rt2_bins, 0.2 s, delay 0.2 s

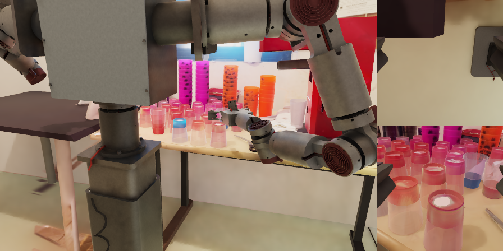R 384 -175 166, 85 51 -12, 51 -86 3, 81. L 308 471 184, -3 1 -100, 0 -100 -1, 82. Camera -682 -428 456, 89 33 -30, 34 -94 -1

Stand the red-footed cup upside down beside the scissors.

0 128 129 129 128 128 128 0 128 128 128 128 128 128 2
